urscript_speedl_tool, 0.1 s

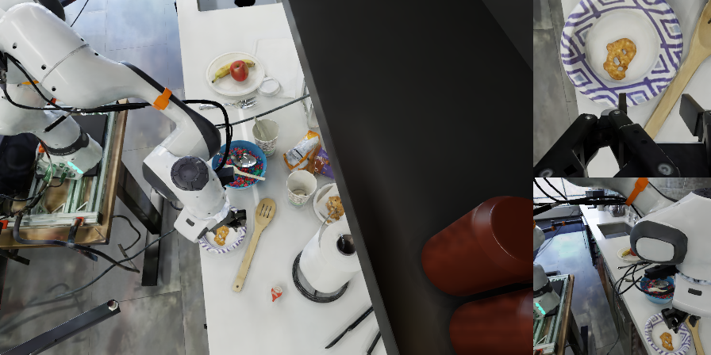R -106 892 297, 9 100 2, 99 -9 11, 54. Camera 1010, 1 89 45, 100 -1 0

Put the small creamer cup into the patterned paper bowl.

speedl(in_tool([-0.145, 0.025, 0.018, -0.10, -0.08, -1.89]), a=5)
rq_move(100)
